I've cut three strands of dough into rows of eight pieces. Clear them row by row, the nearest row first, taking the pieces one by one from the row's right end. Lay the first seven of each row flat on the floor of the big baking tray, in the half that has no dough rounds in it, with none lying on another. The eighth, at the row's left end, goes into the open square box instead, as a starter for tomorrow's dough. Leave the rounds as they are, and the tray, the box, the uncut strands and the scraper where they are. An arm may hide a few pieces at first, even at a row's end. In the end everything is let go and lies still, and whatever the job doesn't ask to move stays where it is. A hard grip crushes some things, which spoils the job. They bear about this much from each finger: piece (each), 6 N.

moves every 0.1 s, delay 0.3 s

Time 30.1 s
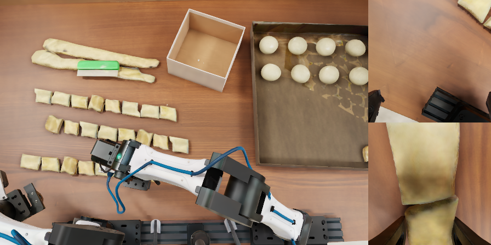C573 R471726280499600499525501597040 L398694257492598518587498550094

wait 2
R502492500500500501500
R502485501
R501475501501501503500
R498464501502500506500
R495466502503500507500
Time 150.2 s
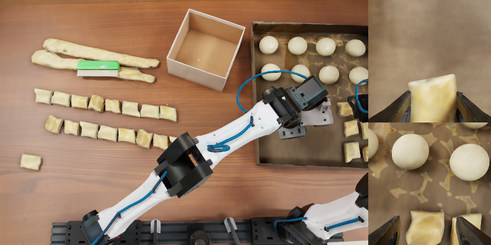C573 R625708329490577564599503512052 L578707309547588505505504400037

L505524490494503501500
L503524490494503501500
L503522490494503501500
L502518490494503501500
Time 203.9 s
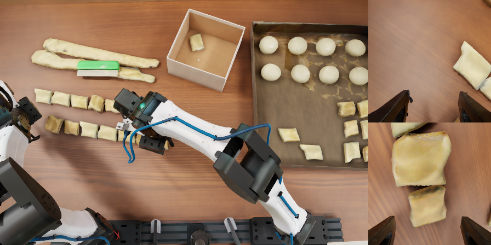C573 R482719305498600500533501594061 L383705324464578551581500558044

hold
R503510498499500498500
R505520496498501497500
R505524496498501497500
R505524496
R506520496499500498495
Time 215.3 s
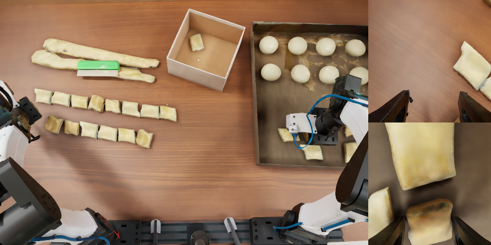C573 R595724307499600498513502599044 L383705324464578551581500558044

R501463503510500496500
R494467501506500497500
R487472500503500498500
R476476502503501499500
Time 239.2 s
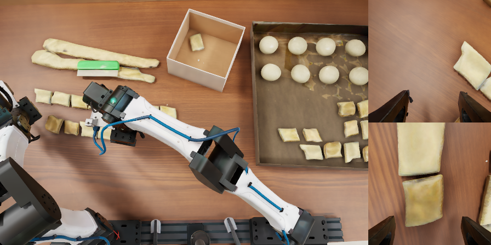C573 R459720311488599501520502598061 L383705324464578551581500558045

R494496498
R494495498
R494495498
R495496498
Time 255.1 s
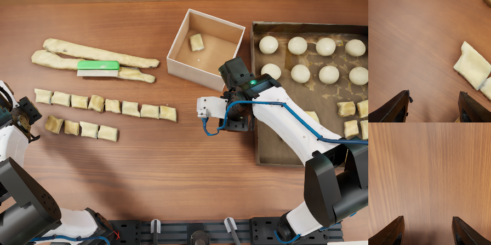C573 R526710315480598503511499599045 L383705324464578551581500558045

R449493504502506506500
R448493504501506506500
R448493504501506506500
R448493504502506506500
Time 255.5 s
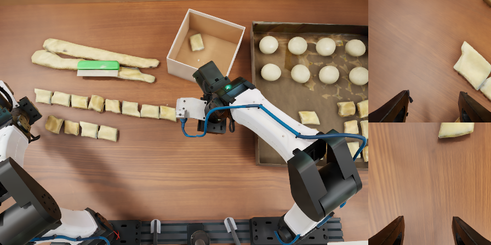C573 R512711314476597503513500599045 L383705324464578551581500558045

R448493503502506506500
R448493503502505506509
R447493503502505506509
R447494503501505506505
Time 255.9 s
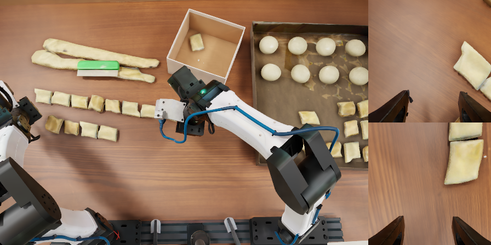C573 R498713314473596503516501599045 L383705324464578551581500558045

R447493503501505506500
R448493502502505506500
R448493501502505506500
R447493501502505505500
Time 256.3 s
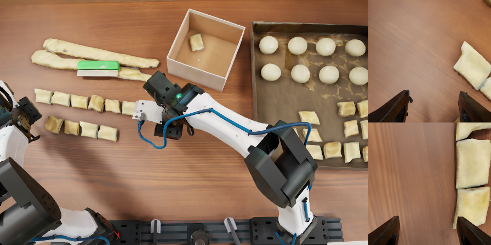C573 R483714313470595504518502598054 L383705324464578551581500558045

R447493502502505505500
R449494501502505504500
R452495499502504503500
R466494500502504502500
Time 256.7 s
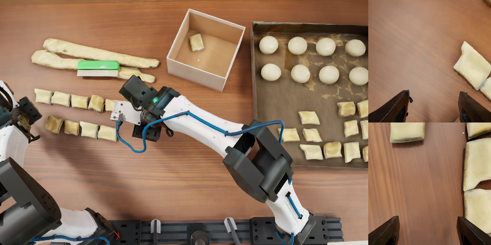C573 R468716313466594504520503598054 L383705324464578551581500558045

R470494501502504502500
R471494502502504501500
R469494502503503502500
R477495500503502501500
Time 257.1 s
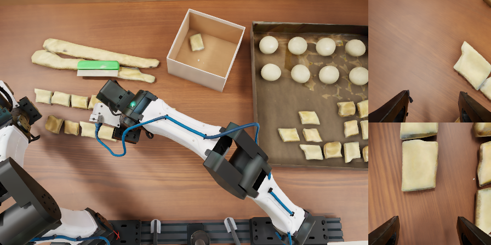C573 R455717312464593504521504598054 L383705324464578551581500558045

R481496500503502501500
R482496502503503501500
R482496502503503501500
R483497500503502501500
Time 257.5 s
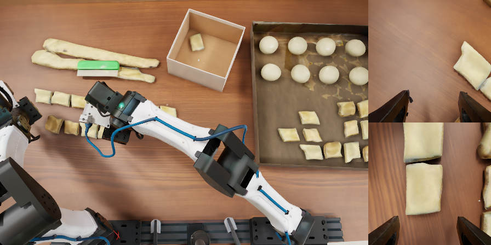C573 R449718312463593504522505597054 L383705324464578551581500558045

R484496499503502501500
R485495500503502501500
R485495500503502501500
R486496500503501501500
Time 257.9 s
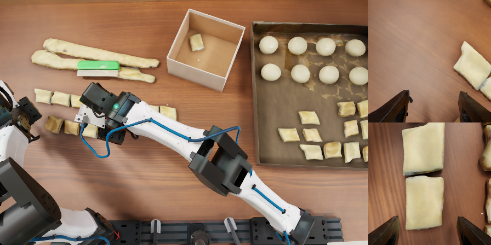C573 R445720312463593504523505597054 L383705324464578551581500558045

R489495500503501501500
R491494500503501500500
R492492500503502501500
R492492500503502501500
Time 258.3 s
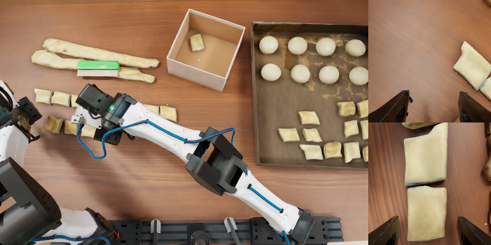C573 R443721312463593504523504597054 L383705324464578551581500558045

R492492500503502501500
R492492500503501501500
R494493500
R497497500
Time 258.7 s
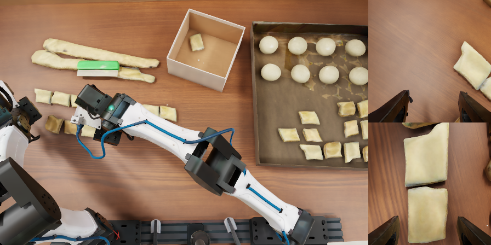C573 R442721312463593505523504597054 L383705324464578551581500558045

hold
hold
hold
hold
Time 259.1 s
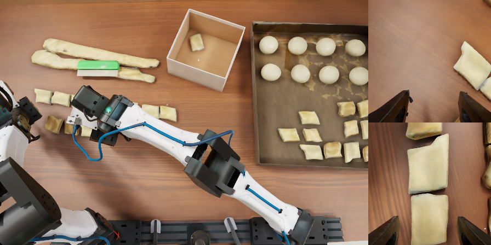C573 R440719312462592507523502597054 L383705324464578551581500558045

hold
R502510498499500499500
R504519497499500498500
R505523496498500497500
R506528495498500497500
R506528495498500497500
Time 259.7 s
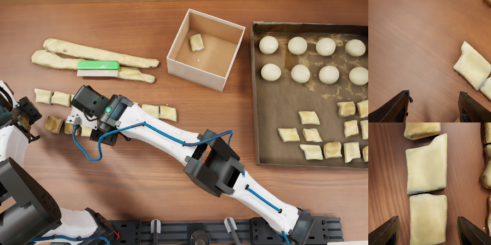C573 R440719312462592507524502597054 L383705324464578551581500558045

R506524495498500497500
R505519495498500497500
R505517496
R501507498500500500500
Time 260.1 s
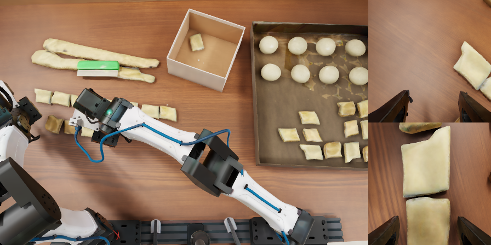C573 R440725312463593507524502597054 L383705324464578551581500558045

R499499500501500501500
hold
hold
hold
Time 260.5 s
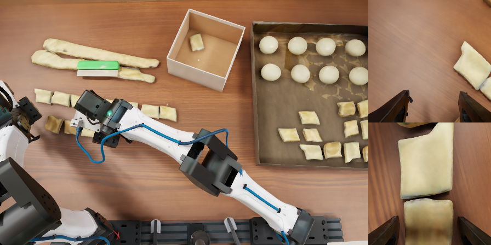C573 R440726312464593507524502597054 L383705324464578551581500558045

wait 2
R501500498
R501498499
R502499499
R502499499
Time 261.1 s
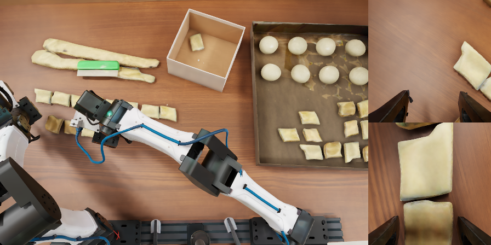C573 R440727312463593507524502597054 L383705324464578551581500558045

R502499499
R501499499
hold
hold
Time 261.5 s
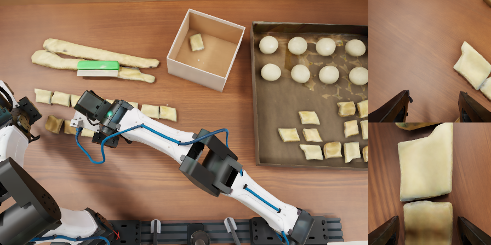C573 R440727312463593508524502597054 L383705324464578551581500558045

R501499499500499500495
R501499499499500500495
R501499500500500500495
R500499501500500500495
R501499501500500500495
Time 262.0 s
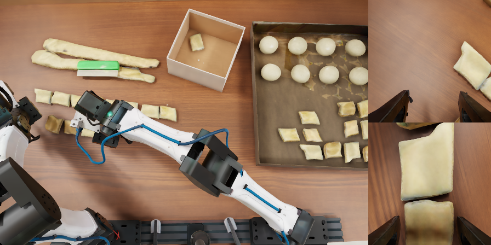C573 R440727312463593507524502597051 L383705324464578551581500558045

R501499502500500500495
R500499502500500500495
R500499502500500500495
R499498503500500501495
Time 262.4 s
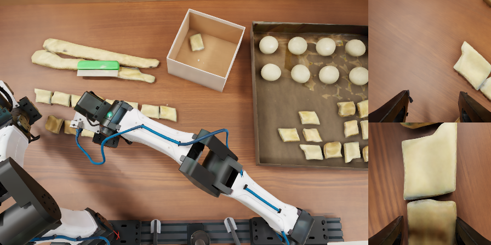C573 R440727311463593507524502597044 L383705324464578551581500558045

R499498503501500501495
R499498501
hold
hold
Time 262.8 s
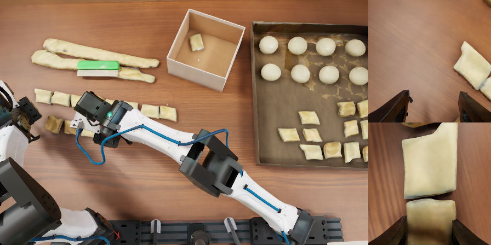C573 R440727311463593507524502597038 L383705324464578551581500558045

hold
R500493501
R501487501
R500476501501500502500
R498465501502500504500
R495454503504500507500
R494446504505500509500
R496457503504500507500
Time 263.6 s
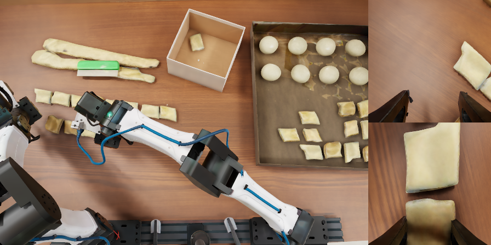C573 R442726311465593506524503597037 L383705324464578551581500558045

R498474501502500504500
R500491499
R501498499
R500498499
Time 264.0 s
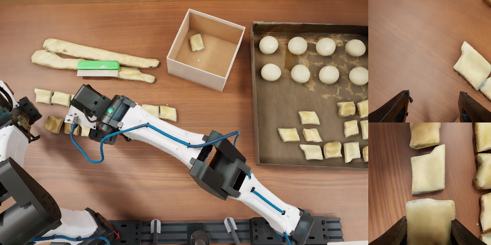C573 R440713312458590510524500597037 L383705324464578551581500558045

R500498499
R500498499
R500498499
R500498499
R500497500
R499497500
R499496500
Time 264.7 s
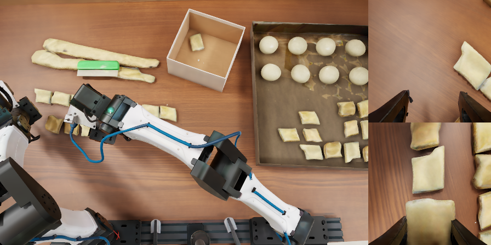C573 R440713312458590510524501597037 L383705324464578551581500558045

R499496500
R503496501
R506496501
R512496501
R515497504
R523497506
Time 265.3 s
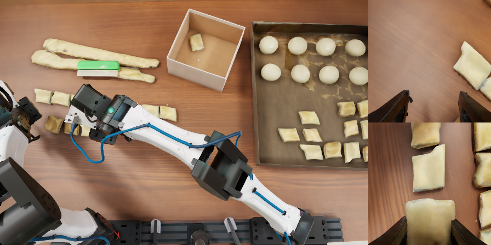C573 R441712311459591509524501597037 L383705324464578551581500558045

R529496507500499501500
R535496506500498501500
R537495506500497501500
R538496505499496501500
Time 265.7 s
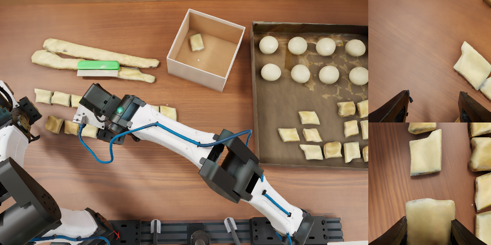C573 R448711311459591510524500597037 L383705324464578551581500558045

R538497505499495501500
R538497504499495501500
R538498504499495501500
R537497504500494501500
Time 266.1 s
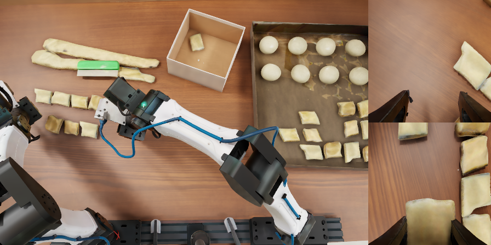C573 R462709313460591509524500597037 L383705324464578551581500558045

R537498504500494501500
R537498504500494501500
R538499504499493501500
R538499504499493501500
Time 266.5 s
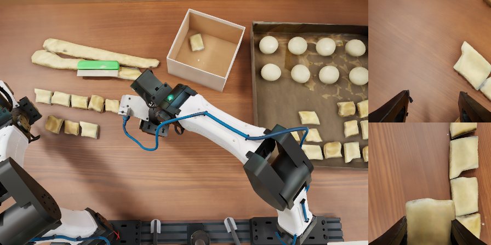C573 R476707314461592508521501598037 L383705324464578551581500558045

R539500502499493501500
R539501500498493501500
R539501500498493500500
R539501501498493500500
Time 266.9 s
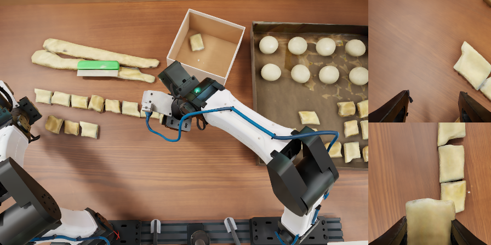C573 R490705317460591507518500598037 L383705324464578551581500558045

R539501501499492501500
R539501501499492501500
R539500500498492501500
R538500501498492501500
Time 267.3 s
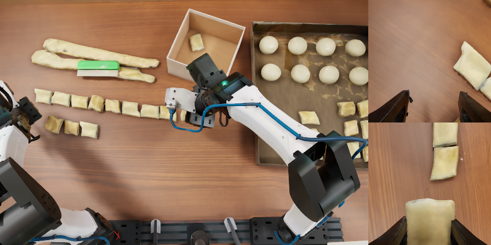C573 R505704318461592505515501599037 L383705324464578551581500558045

R538501501499492501500
R537501501499492501500
R538501501499492501500
R538501502499493502500
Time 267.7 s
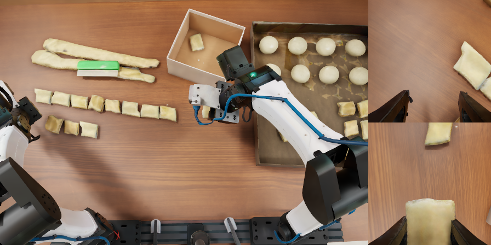C573 R520702319462592503512501599037 L383705324464578551581500558045

R538501503500493502500
R537502503500493502500
R537502504500493502500
R537505507500493502500
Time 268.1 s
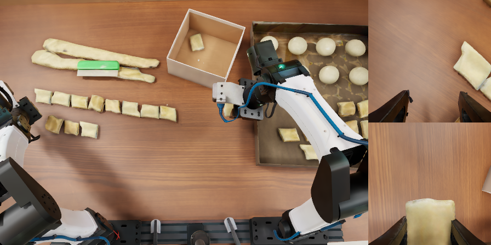C573 R534701320463593501508502600037 L383705324464578551581500558045

R536508512501494502500
R522507513501494503500
R519518505498495503500
R519528497495496503500
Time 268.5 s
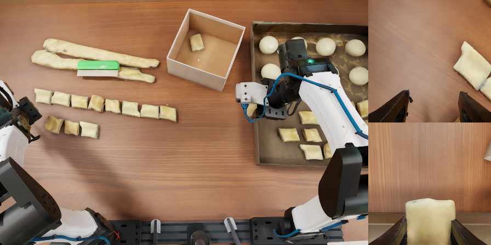C573 R549701320464593500506503600037 L383705324464578551581500558045

R519530494493497503500
R514540491493498503500
R510545494494498503500
R506545495495498503500
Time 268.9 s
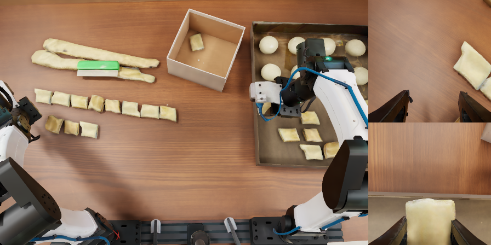C573 R557703321463593500503502600037 L383705324464578551581500558045

R504542496495498503500
R500535496495499503500
R497532495495499503500
R496530494495500503500
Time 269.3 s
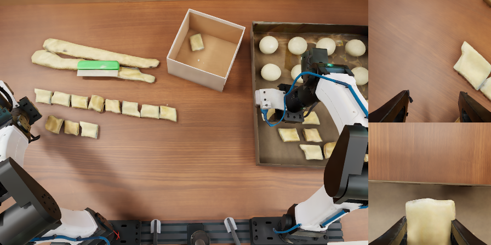C573 R562713320463593498502503600037 L383705324464578551581500558045

R496528494495500503500
R496525494494500503500
R496522494494500503500
R497515501497500502500
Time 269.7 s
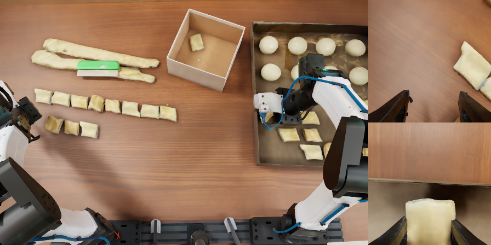C573 R562720321463593498501502600037 L383705324464578551581500558045

R498508506500500502500
R498507506
R498508504
R498508504
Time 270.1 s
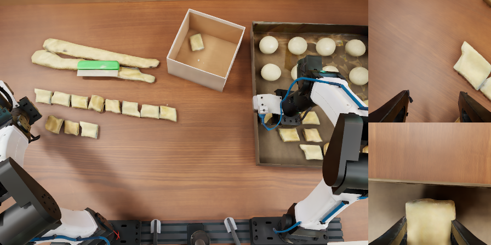C573 R562722321463593498501502600037 L383705324464578551581500558045

R497508504
R498508504
R498508504
R498507503
R498504503
R499501504
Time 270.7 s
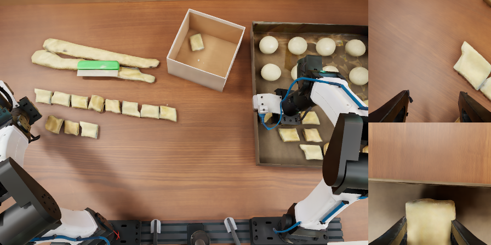C573 R562722321463593499501502600037 L383705324464578551581500558045

R499500503
hold
hold
hold
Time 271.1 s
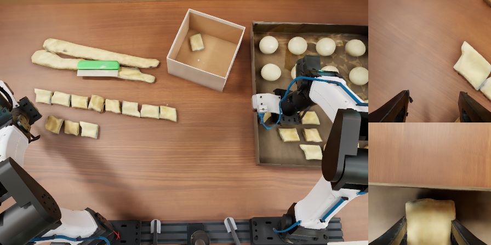C573 R561724322462592498501503600037 L383705324464578551581500558045

R500500500499500500509
R500500500500500500509
R500494501501500500505
R500488500502500500500
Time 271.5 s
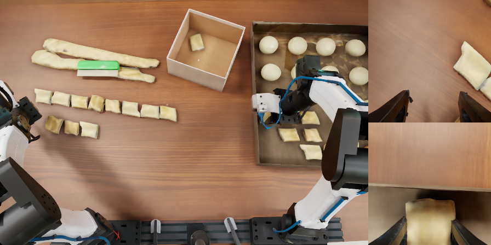C573 R561724322461592498501503600038 L383705324464578551581500558045

R501479501505500499500
R501471502507500499500
R501463502509500499500
R501461501509500499500
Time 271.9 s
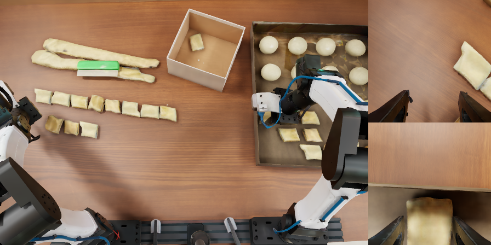C573 R561723323461592498501502600044 L383705324464578551581500558045

R497462500507500499500
R493462500505500499500
R484461500503500499500
R475461499
